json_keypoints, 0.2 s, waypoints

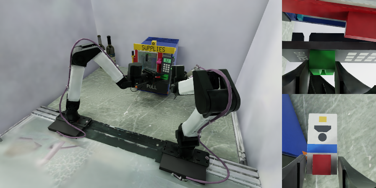R 344 -228 153, 92 -22 -32, -36 -80 -49, 33. L 367 -91 179, 86 -49 -12, 13 0 99, 26. Camera -447 -266 627, 77 29 -58, 35 -94 0
{"right": {"points": [233.9, -201.1, 191.6, 354.0, -206.6, 166.0, 334.8, -248.9, 140.1]}, "left": {"points": [263.4, -31.6, 192.7, 370.0, -90.6, 201.4, 364.0, -90.5, 155.9]}}

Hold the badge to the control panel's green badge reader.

{"right": {"points": [258.4, -211.4, 170.0, 365.0, -234.3, 118.9, 356.7, -251.5, 113.2]}, "left": {"points": [263.2, -31.8, 191.5, 368.2, -90.6, 188.6, 365.8, -90.5, 168.5]}}
